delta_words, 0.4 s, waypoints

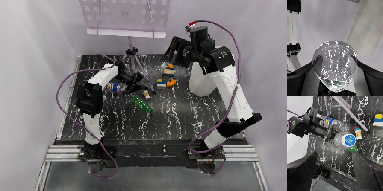R 105 538 511, -51 54 67, 81 56 16, 66. L 0 745 514, 83 49 -26, 16 25 96, 53. Camera 950, -2 86 51, 100 2 0

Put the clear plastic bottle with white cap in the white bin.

R right 5 down 3 away 5 cw 2 tipright 1 open 1 L right 4 up 13 away 6 tipright 3 close 41
